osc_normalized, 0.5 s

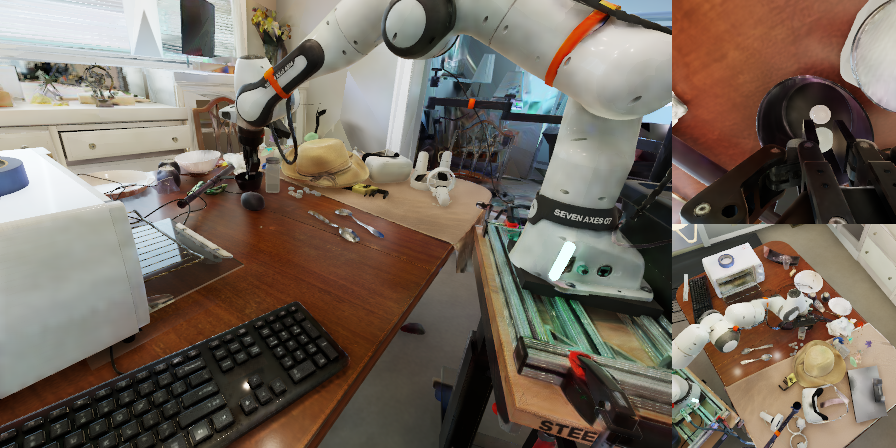R 791 -225 49, 17 -20 -96, -67 69 -26, 18. Camera 248 651 356, 25 -87 -42, -95 -31 8

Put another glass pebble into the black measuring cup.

[0.001, -0.001, -0.001, 0.002, 0.004, -0.001, 1.00]
